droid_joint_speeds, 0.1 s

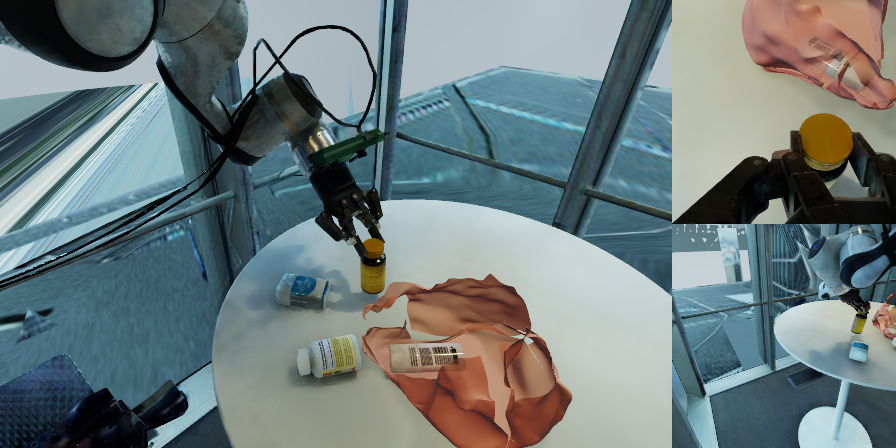R joints 0 41 15 -91 -57 102 -38, 647 -43 132, -6 -73 -68, -98 16 -8, 39. Camera 162 -391 544, 64 56 -53, 67 -75 0

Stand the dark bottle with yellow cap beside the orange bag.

[-0.03, 0.05, 0.01, 0.00, -0.01, 0.05, -0.11, 1.00]
